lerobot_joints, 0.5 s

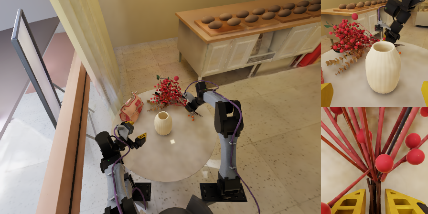R joints 6 131 102 -38 -21 -41, 514 -115 37, 31 40 -86, 78 -63 -1, 16. L joints 27 43 13 14 68 16, 250 187 193, 75 -65 -11, -66 -75 -2, 88. Camera -121 50 820, 63 3 -77, 1 -100 -3
{"right_j1.pos": 6.0, "right_j2.pos": 131.4, "right_j3.pos": 101.8, "right_j4.pos": -37.9, "right_j5.pos": -21.4, "right_j6.pos": -40.5, "right_grip.pos": 17, "left_j1.pos": 27.4, "left_j2.pos": 43.4, "left_j3.pos": 13.3, "left_j4.pos": 14.3, "left_j5.pos": 67.9, "left_j6.pos": 15.8, "left_grip.pos": 95}

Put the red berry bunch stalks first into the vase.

{"right_j1.pos": 6.0, "right_j2.pos": 131.7, "right_j3.pos": 101.4, "right_j4.pos": -38.2, "right_j5.pos": -21.0, "right_j6.pos": -41.0, "right_grip.pos": 0, "left_j1.pos": 27.9, "left_j2.pos": 44.3, "left_j3.pos": 13.6, "left_j4.pos": 14.1, "left_j5.pos": 72.4, "left_j6.pos": 15.3, "left_grip.pos": 96}
